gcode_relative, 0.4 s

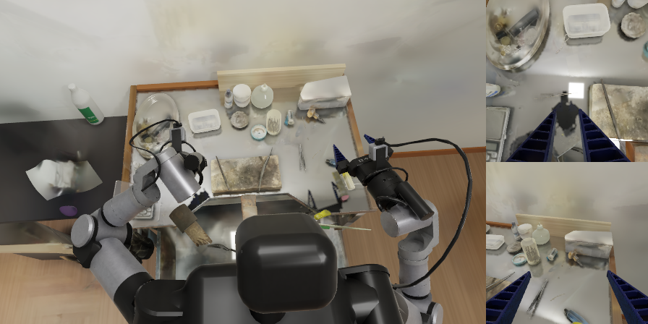R 439 -317 206, 94 25 -23, 26 -97 1, 103. L 440 183 141, 54 1 -84, 6 -100 3, 31. Camera 7 42 1067, 41 -3 -91, -7 -100 0

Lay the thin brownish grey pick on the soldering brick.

T2 G91 G1 X0.1 Y-66.9 Z-22.8 A-1.4 B19.9 C8.0 S30.1
